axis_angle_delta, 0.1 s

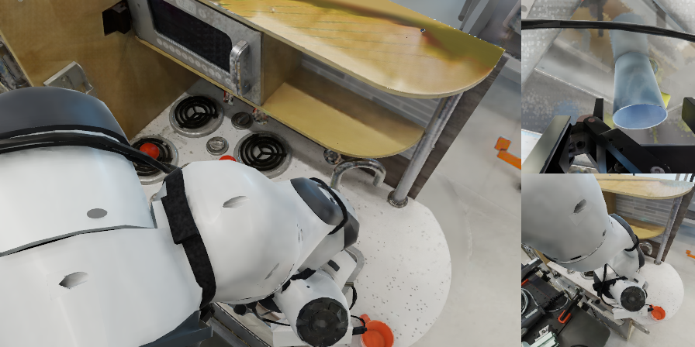R 565 -178 -8, 39 37 -84, -68 74 1, 75. Camera 269 -331 849, 42 34 -84, 64 -77 0

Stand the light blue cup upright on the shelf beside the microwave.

position: 0.5 0.0 -0.5; rotation: -0.99 -0.16 -0.01 0.5; gripper: 7.5
